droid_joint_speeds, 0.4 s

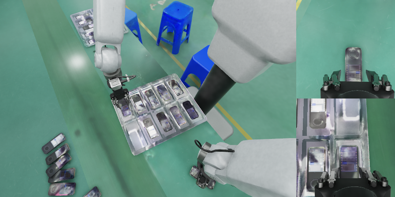R joints 34 55 -117 86 63 -18 -24, 459 -180 32, 2 21 -98, 99 -12 -1, 47. L joints 135 69 -37 -106 85 -25 2, 317 300 45, -9 19 -98, 92 40 0, 63. Camera 522 177 755, -25 -40 -88, -85 52 0

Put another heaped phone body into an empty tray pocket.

[-0.05, 0.02, 0.00, -0.04, 0.00, 0.02, 0.02, 0.60, 0.16, 0.00, -0.01, 0.12, 0.02, 0.05, 0.03, 0.29]
